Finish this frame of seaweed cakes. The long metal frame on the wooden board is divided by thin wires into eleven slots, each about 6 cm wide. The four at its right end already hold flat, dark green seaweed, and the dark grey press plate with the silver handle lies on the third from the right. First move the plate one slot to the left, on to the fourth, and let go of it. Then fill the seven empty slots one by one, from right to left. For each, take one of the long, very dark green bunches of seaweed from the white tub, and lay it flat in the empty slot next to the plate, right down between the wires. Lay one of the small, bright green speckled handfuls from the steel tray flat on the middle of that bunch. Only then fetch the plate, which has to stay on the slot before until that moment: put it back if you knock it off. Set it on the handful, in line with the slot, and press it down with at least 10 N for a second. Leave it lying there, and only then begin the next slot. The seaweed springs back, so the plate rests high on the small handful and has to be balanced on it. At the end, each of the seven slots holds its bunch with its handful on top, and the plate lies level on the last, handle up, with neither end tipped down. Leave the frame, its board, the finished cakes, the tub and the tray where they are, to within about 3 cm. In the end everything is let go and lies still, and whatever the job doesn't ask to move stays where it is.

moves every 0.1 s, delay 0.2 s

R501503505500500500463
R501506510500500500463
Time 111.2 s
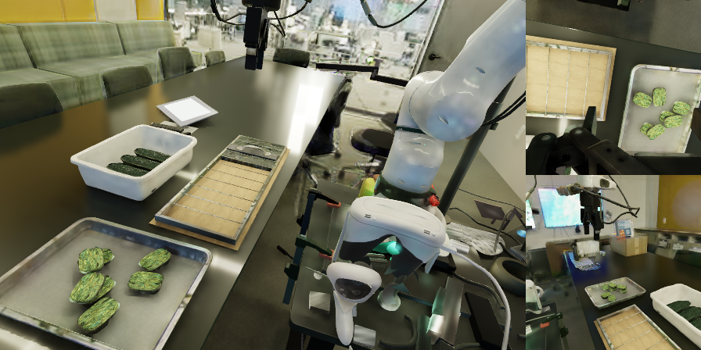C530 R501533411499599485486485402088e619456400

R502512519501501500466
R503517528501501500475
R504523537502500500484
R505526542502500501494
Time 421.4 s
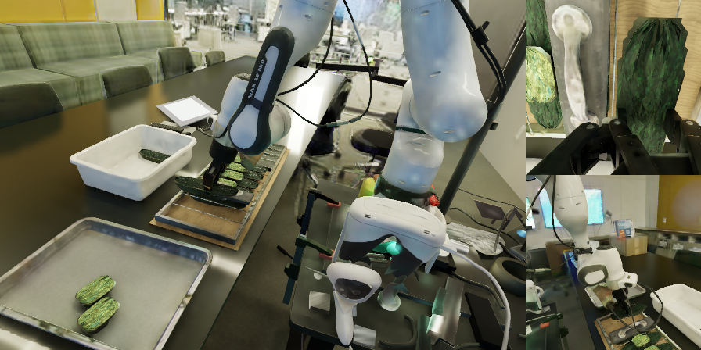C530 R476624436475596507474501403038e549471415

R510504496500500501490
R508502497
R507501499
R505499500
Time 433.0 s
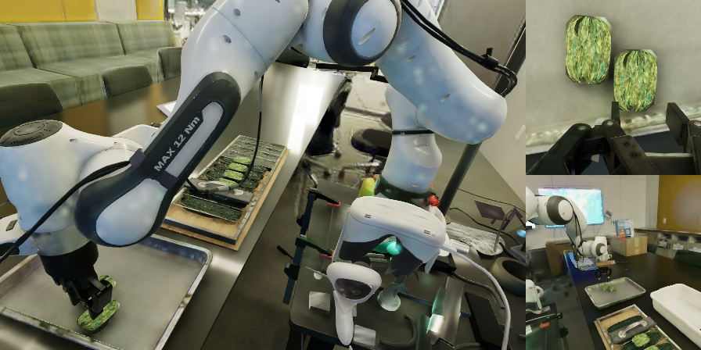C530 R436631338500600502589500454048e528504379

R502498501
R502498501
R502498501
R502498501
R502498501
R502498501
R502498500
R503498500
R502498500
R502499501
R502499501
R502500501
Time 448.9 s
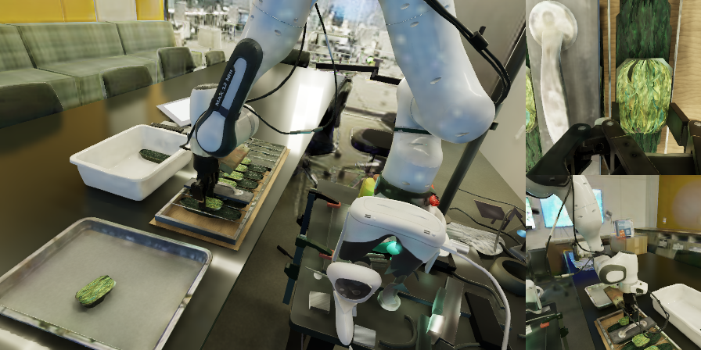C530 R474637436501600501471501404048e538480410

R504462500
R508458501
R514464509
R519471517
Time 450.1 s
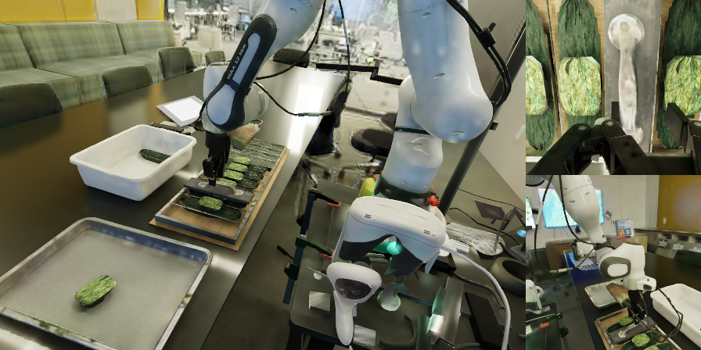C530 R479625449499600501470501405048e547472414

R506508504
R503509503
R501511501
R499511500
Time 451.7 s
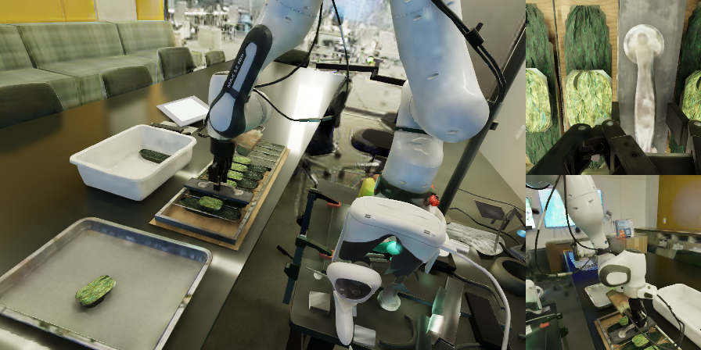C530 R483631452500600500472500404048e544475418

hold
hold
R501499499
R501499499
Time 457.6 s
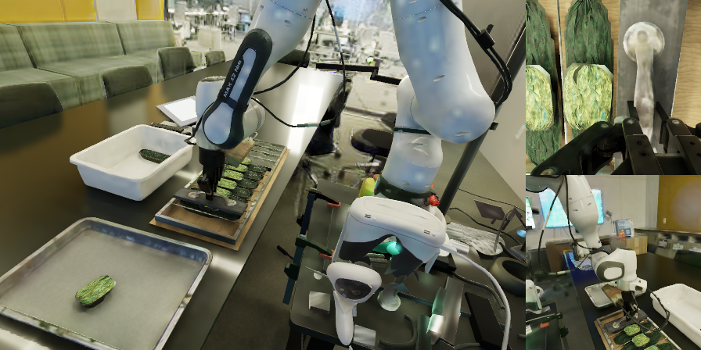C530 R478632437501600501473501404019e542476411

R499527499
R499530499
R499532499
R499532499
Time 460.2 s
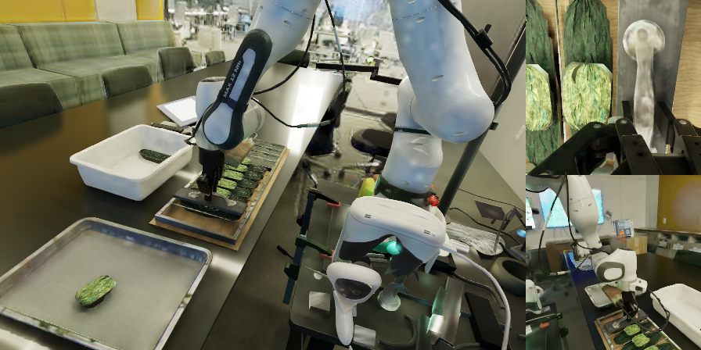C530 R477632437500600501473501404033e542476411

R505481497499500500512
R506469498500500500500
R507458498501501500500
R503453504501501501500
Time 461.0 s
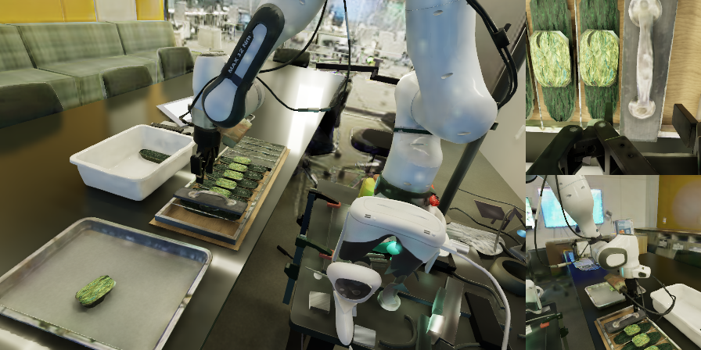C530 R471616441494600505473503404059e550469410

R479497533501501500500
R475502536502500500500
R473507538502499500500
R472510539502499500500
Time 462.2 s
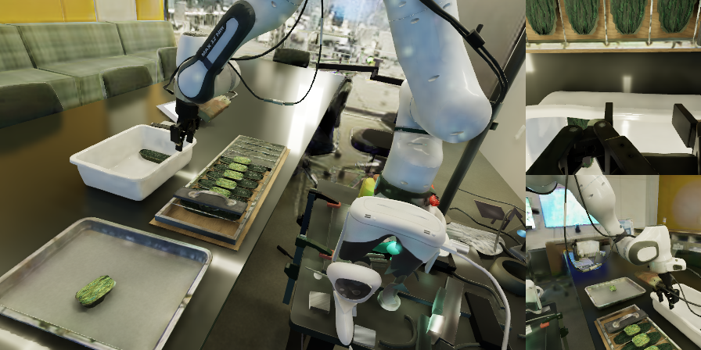C530 R448609473486598515467509406059e541478418

R467512535499498501500
R466513535499499501500
R466513535499499502500
R466517534
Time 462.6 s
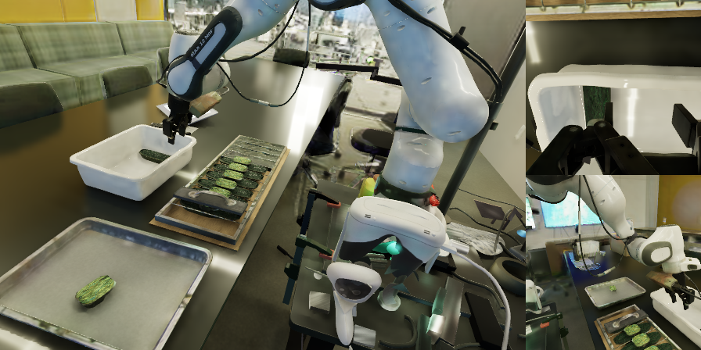C530 R440609484484597518466512407059e536485422

R467522533498498502500
R469530532
R472537531498498501500
R476542526497498501500
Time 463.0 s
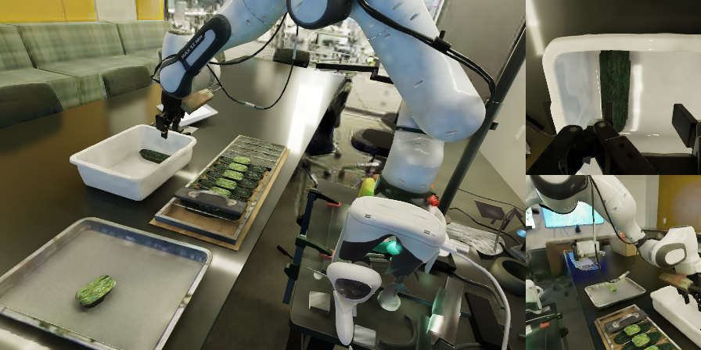C530 R432609494482596520465513407059e532492426

R480543520497498501500
R483540514496498500500
R488531508496498500500
R490526505495498500500
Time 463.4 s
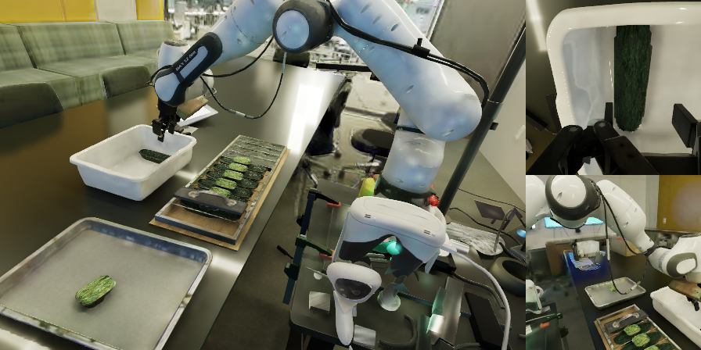C530 R425618504481596522465515407059e528505432

R492523503495499501500
R494522502495499501500
R496522502495499500500
R497521501495499500500
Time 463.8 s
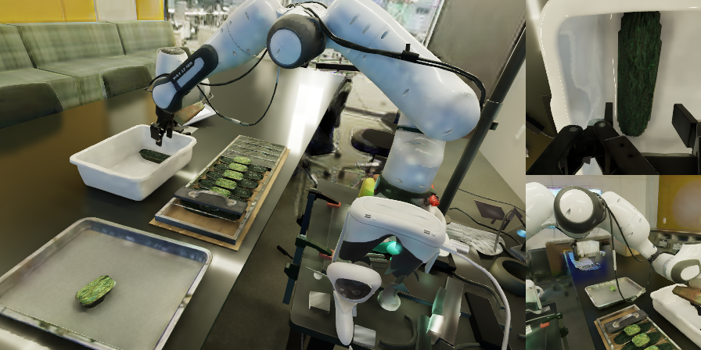C530 R422623506481595523466515407059e526513434

R497521501495499500500
R498520501495499500500
R498520501495499500500
R499518499495499501500
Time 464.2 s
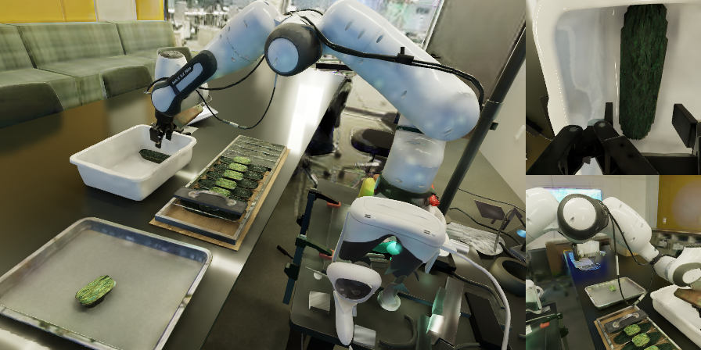C530 R421626508481595523466516407059e525517436

R500515498495499501500
R501513497494499501500
R501511497495499501500
R501511496495499501500
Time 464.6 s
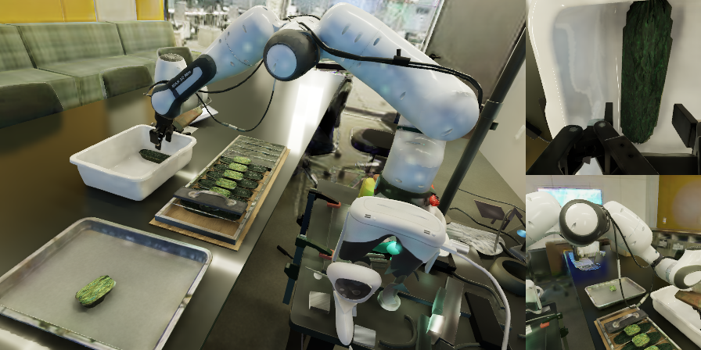C530 R421628509481595523466516407059e525519436

R501510497496499500500
R501507498497499500500
R500503499
hold
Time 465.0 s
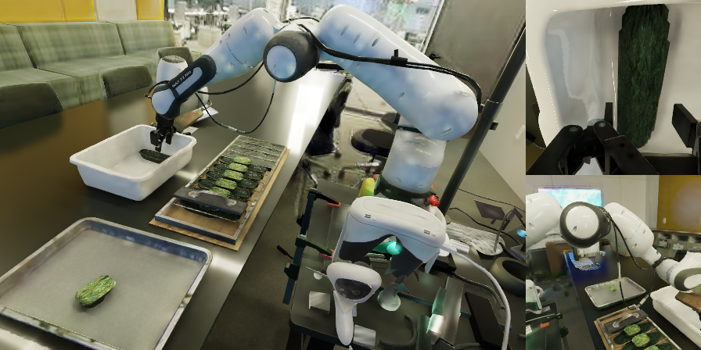C530 R421630508480596520466512407059e525520438

hold
hold
hold
hold
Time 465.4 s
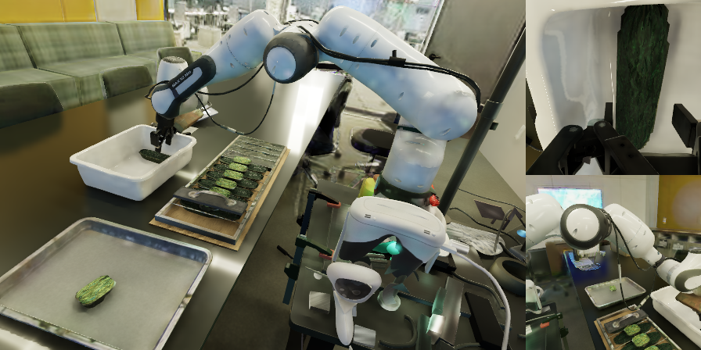C530 R421631508480596518467511406059e525521438

hold
R501506500
R501513501
R501521502500499500500
R500524503
R498524504
R496516505
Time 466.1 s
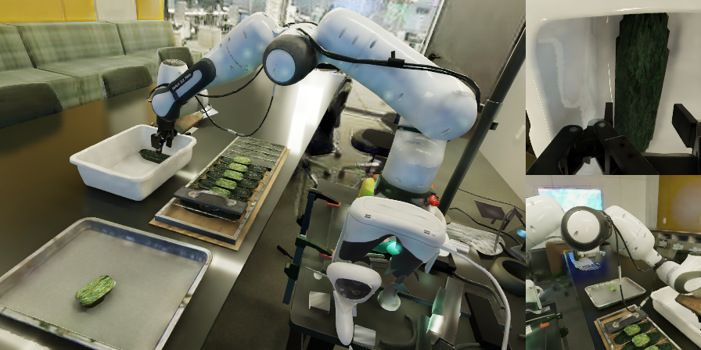C530 R422634507481597518467511406059e525523438

R495513505
R495510505
R495510504
R495510504
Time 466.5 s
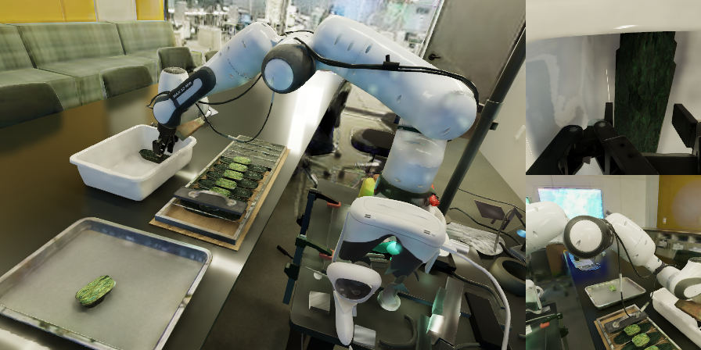C530 R422640508482597517467511406059e525528439

R496511504
R496511504
R496509504
R496506504
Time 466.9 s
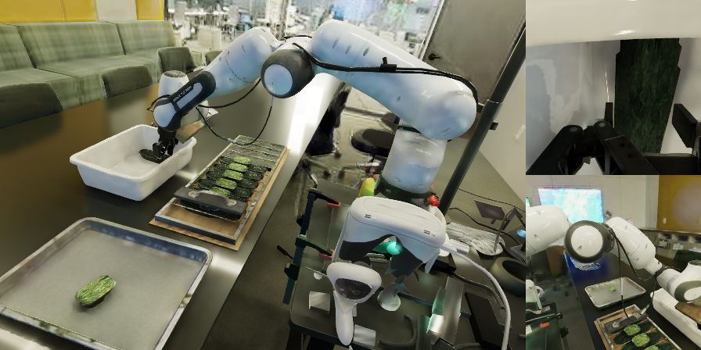C530 R422642508482597517468511406059e525530440

R495503503
R495501503
R496501503
R497501503
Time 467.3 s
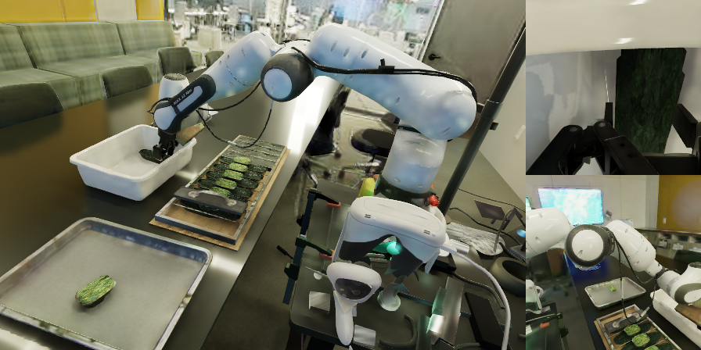C530 R422644508482597517468511406059e525532440

R497501502
R498501502
hold
hold
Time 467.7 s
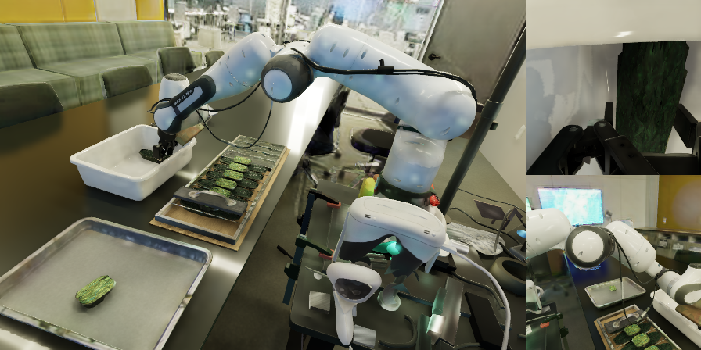C530 R421644509480596518467511406059e525533440

hold
hold
hold
R500499500499500500460
R501499500499500500460
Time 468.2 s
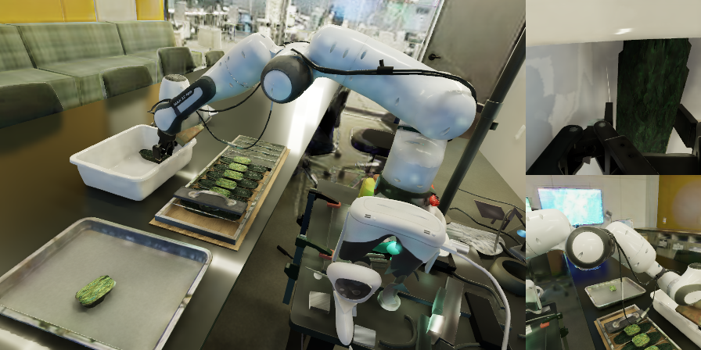C530 R421645509480596518467511406059e525533440

R501499500499500499460
R502499500500500499460
R502500500500500499460
R502499500500500499460
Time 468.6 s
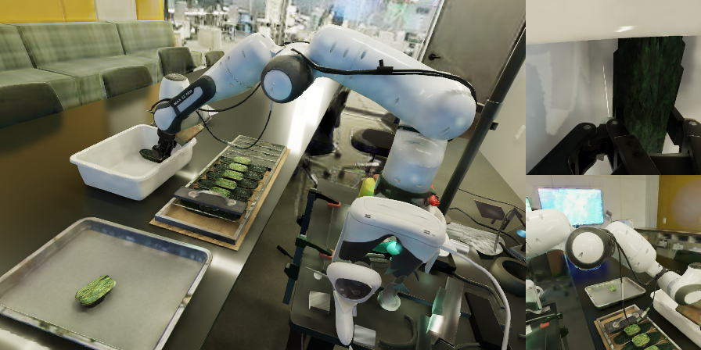C530 R421644509479596518467510406042e525533441

R502492499500500499460
R502485498
R503470496
R503456495
R506442491
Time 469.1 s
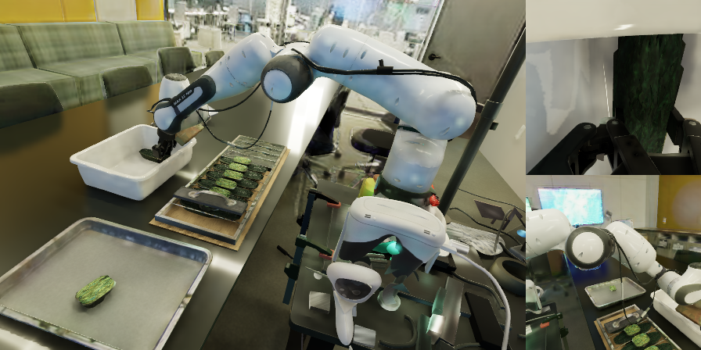C530 R420644509479596518467510406042e525532441

R509433487
R513428484499500497490
R516427483499500496490
R522435476499500496490
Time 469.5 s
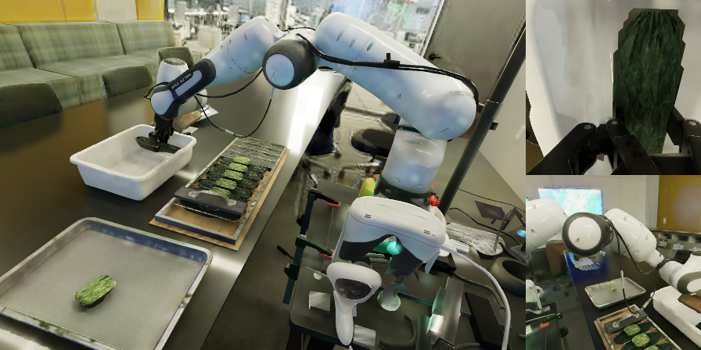C530 R418632510477596518467510406042e525525440

R527443471499500496490
R534461462499499496490
R540476457500499496490
R543488454500499497490
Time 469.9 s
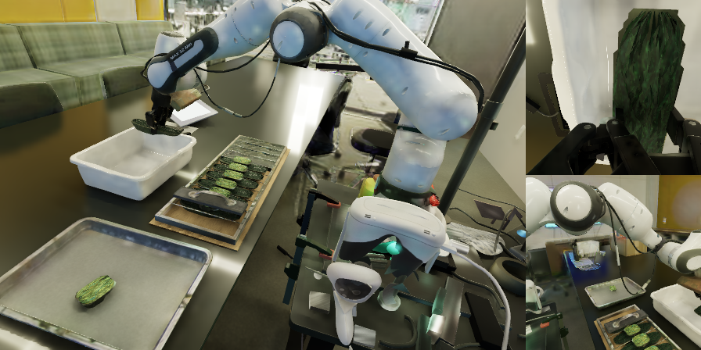C530 R418611505477596517467508406042e528508436

R544494453
R544495454
R544494454500501499490
R543493455
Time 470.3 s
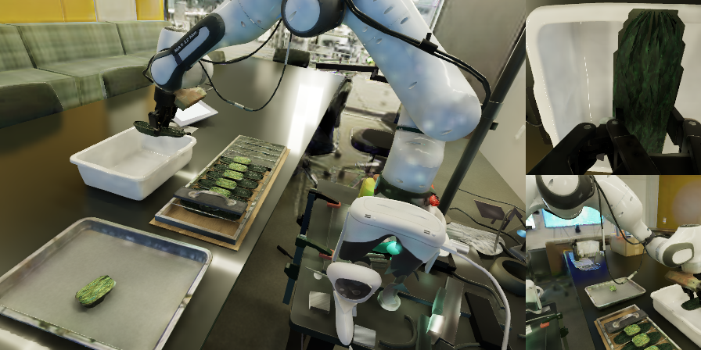C530 R425609493478597514469507405042e531496430

R542492455500502500490
R541491455
R540491455500502501490
R540491455
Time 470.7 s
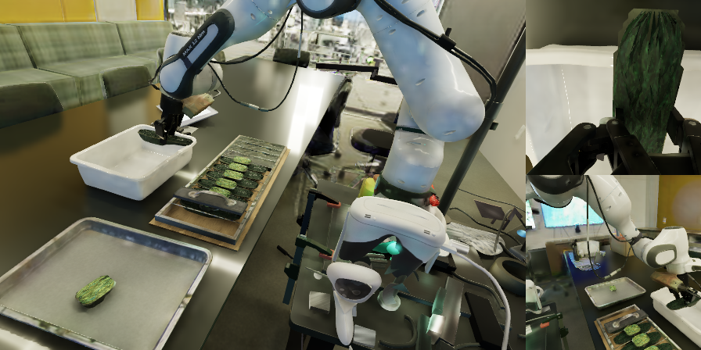C530 R434610481479597513471506405042e535487424

R539491456500502501490
R539491456
R538491456500501502490
R538491457
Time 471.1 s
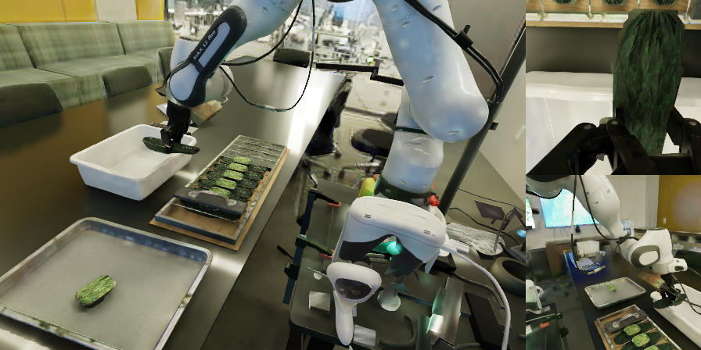C530 R442611468479597512471505404042e539481419

R538492457
R537492457500502502490
R536491457
R536493458499502502490
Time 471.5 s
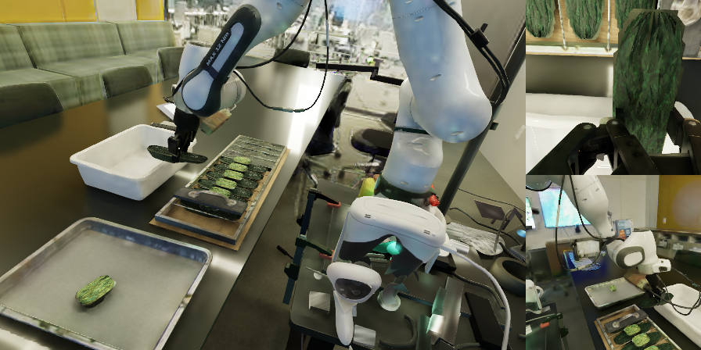C530 R450612456478597511472504404042e544475415

R535495459
R534499460499501502490
R533502460
R531507460
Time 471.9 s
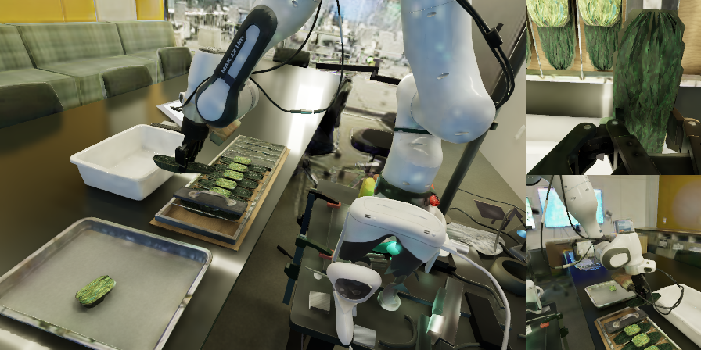C530 R458614444478597509472503404042e548471411

R529511461499502503490
R526513465499502503490
R523512470499502503490
R518511477499502502490
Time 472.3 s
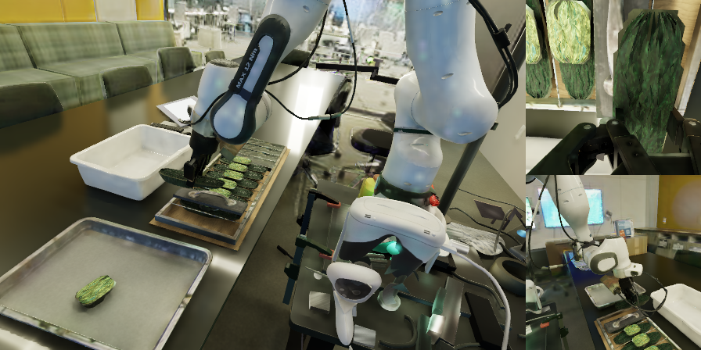C530 R465618434478597509474503404042e549470408

R512507485499503502490
R509506488499503502490
R507505489499503503490
R507505489499503503490
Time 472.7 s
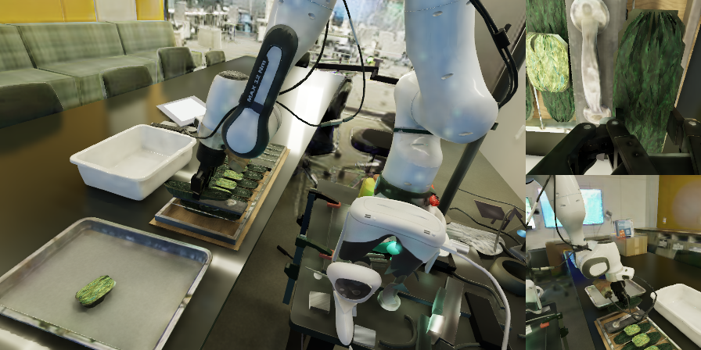C530 R471623426478597507475502403042e548471406

R507505490499504502490
R506504492499504502490
R506503493500504502490
R505503493500503503490
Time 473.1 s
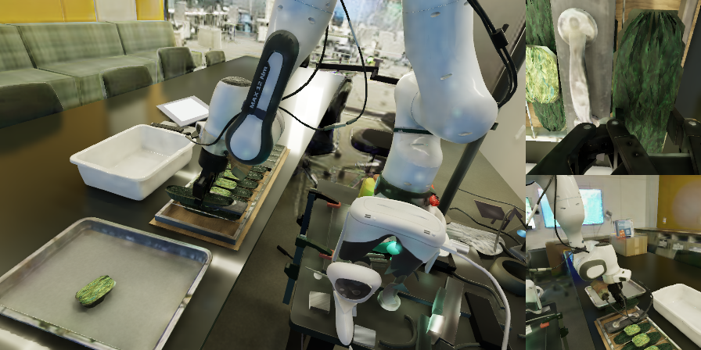C530 R473625423478597507475501403042e547472406

R506503492500503503490
R505501493500503502490
R504500495499503502490
R502498497499504502490
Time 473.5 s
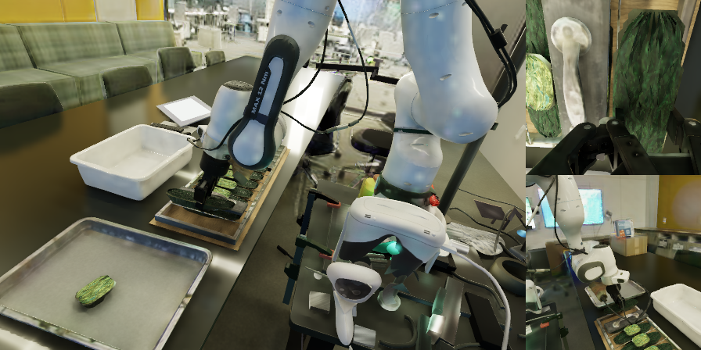C530 R474627421477597507475501403042e546472405

R501497498500504502490
R501496499500504502490
R501496499500503502490
R502497499500502502490
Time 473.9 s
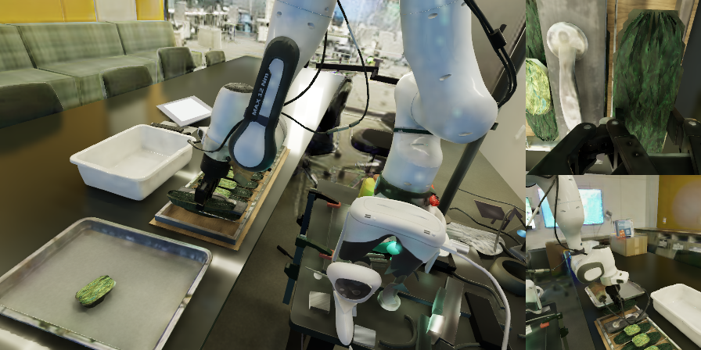C530 R474627421477597506475501403042e546473405

R502497499
R502497498
R501497498
R500497498
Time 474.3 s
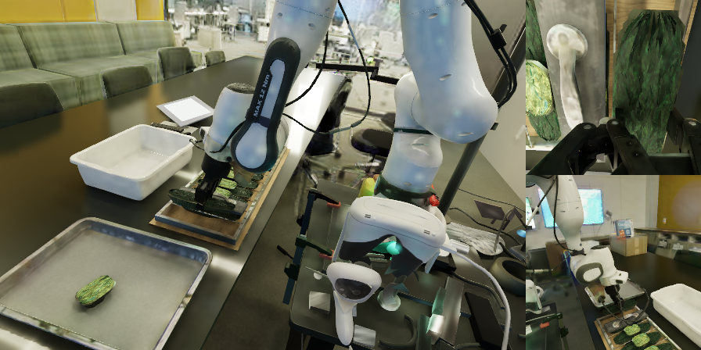C530 R474627421476597507473500404042e546473405

R500497499
R500497500
R501498500
hold
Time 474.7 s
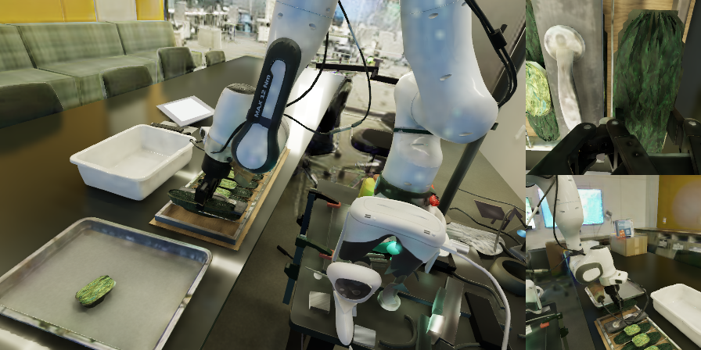C530 R474627420476597507473500404042e546473405

hold
hold
hold
hold
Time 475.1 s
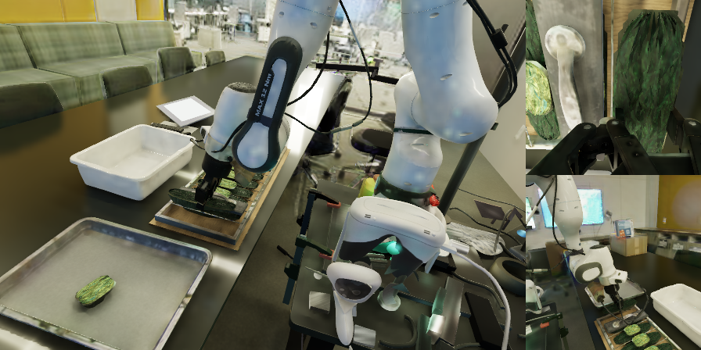C530 R475627420475597507473500404042e546472405

R499510500
R499518500
R499525500
R498524502
R496524503500501500490
R493523503
R491521503
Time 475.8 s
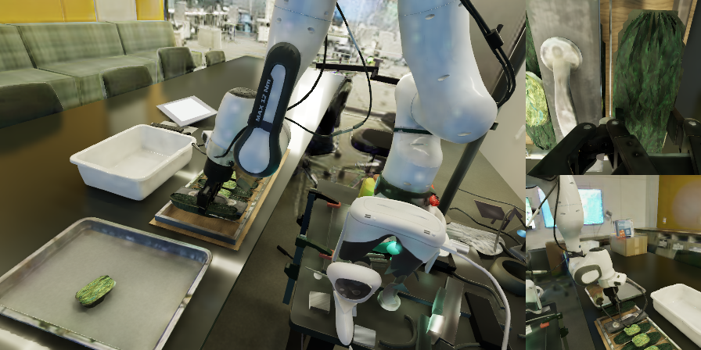C530 R476630419476597507473500404042e544474406

R490521503
R491520502
R491520502
R491520502
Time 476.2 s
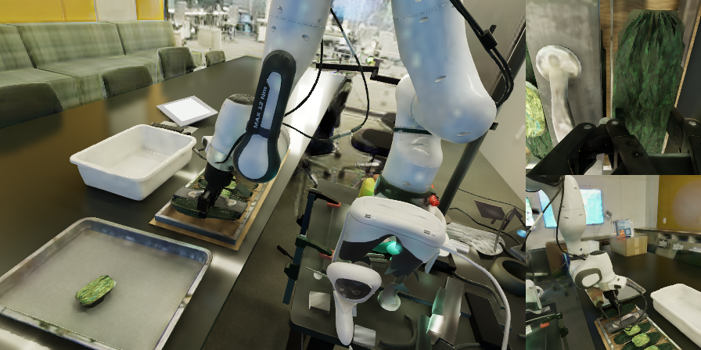C530 R476633420477597507472500404042e542476406

R491518502
R492515502
R492513502
R493511502
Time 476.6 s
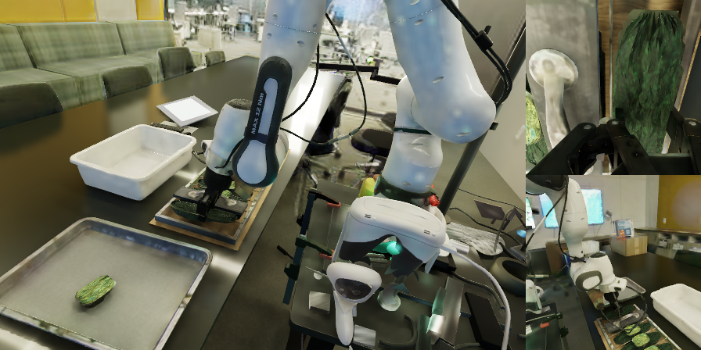C530 R476636419477597507472500404042e540479407

R493509502
R493509502
R494508502
R496507501
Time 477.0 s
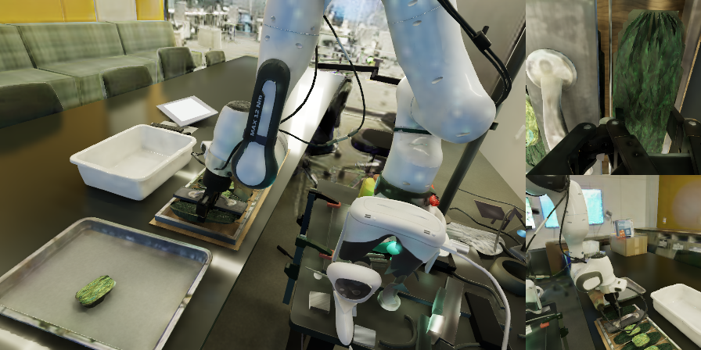C530 R475637420476597507472500404041e539480407

R498504501
R499502500
hold
R500498499
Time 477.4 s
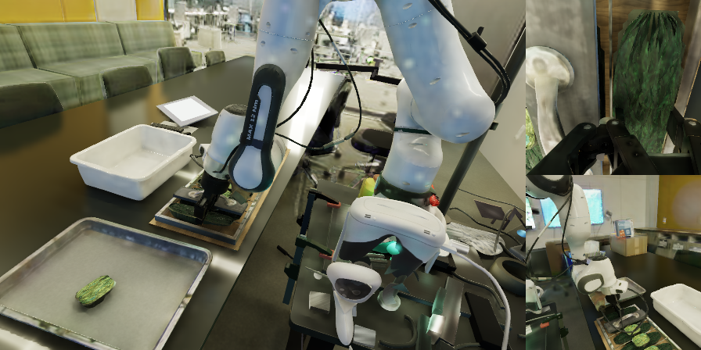C530 R474639420476597507472500404041e537482407

R501498500
R501498500
R501498500
R501498500
R501498500
R501498500
R501498500
R501498500
R501498500
R501498500
R501498500
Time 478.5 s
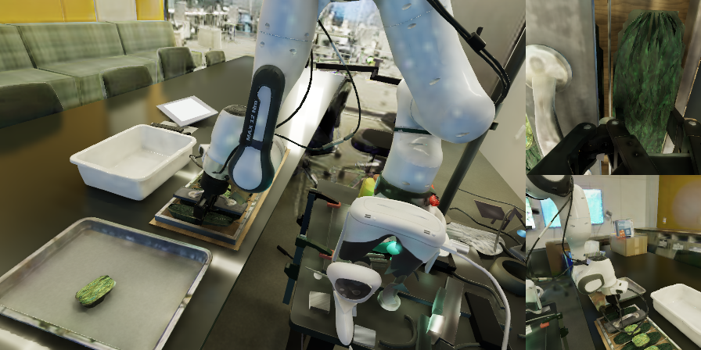C530 R474640420476597507472500404041e537482407

R502498500
R502499500
R503499500
R502499500
R502500500
hold
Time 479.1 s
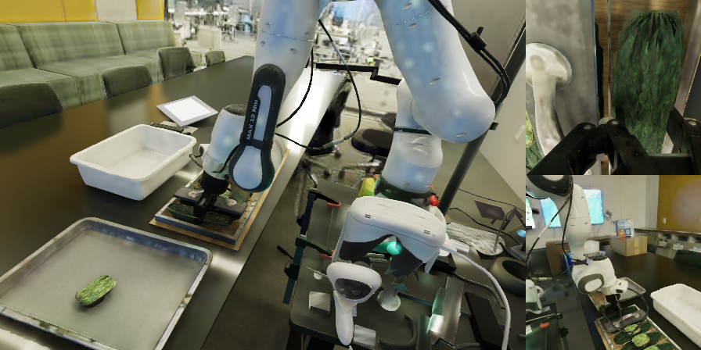C530 R474639420476597507472500404041e537482407

R501500500501500500514
R500500500501500500507
R500499500501500500507
hold
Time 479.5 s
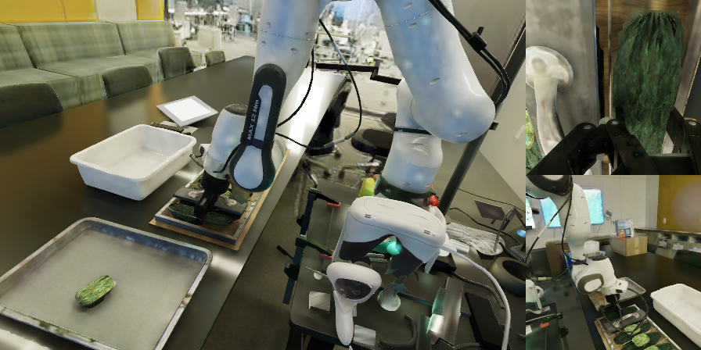C530 R474639420476597507472500404045e537482407

R500493499
R500486498
R499473494
R499462491
